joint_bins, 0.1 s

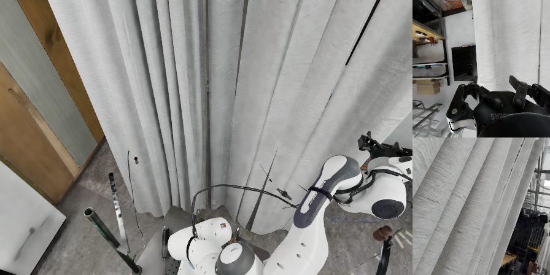R joints 46 -48 -70 -103 1 152 -43, 514 -467 709, 97 -2 -25, 3 100 4, 88. Camera -253 -155 1437, 54 27 -80, 45 -90 0

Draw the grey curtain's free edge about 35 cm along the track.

127 128 129 128 128 128 128 254
